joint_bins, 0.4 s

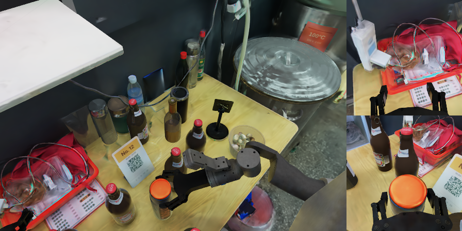R joints -20 11 -14 -115 -8 20 37, 358 18 175, 55 76 -34, 81 -59 1, 72. L joints -13 36 0 -95 -26 51 -20, 565 341 209, 78 -21 -59, -25 -97 1, 72. Camera 168 163 798, 45 -46 -77, -72 -70 0

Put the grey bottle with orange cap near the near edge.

128 128 128 125 128 131 128 151 128 128 128 128 128 128 128 255
